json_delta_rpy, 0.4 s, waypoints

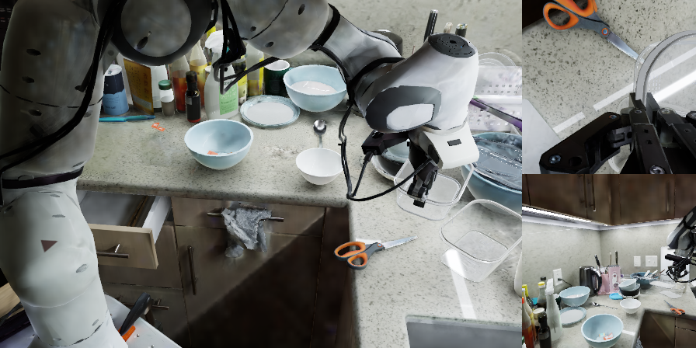R 555 -352 169, 19 2 -98, 98 5 19, 5. Camera -208 -515 766, 65 47 -60, 58 -81 0

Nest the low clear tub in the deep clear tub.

{"arm": {"position": {"x": 10.5, "y": -83.7, "z": -9.3}, "rotation": {"roll": -0.4, "pitch": -0.6, "yaw": -13.5}, "grip": 0.00}}
